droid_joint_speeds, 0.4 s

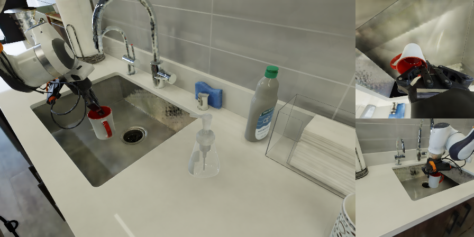R joints 10 23 14 -128 -45 153 90, 529 223 -20, 24 -14 -96, 46 89 -2, 8. Camera 221 -470 463, 58 53 -61, 65 -76 -4

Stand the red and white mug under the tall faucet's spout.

[0.14, 0.27, -0.13, 0.17, -0.14, 0.11, 0.13, 1.00]
